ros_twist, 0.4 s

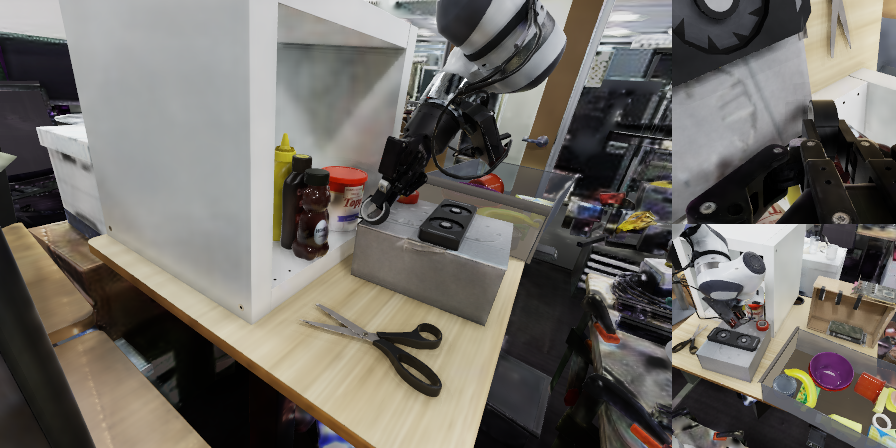R 504 116 140, 23 54 -81, 14 80 58, 18. Camera 310 588 313, 46 -79 -40, -84 -54 10

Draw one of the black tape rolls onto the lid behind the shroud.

twist: {linear: {x: -0.001, y: 0.001, z: -0.001}, angular: {x: 0.00, y: 0.00, z: 0.00}}
gripper: {position: 0.006}
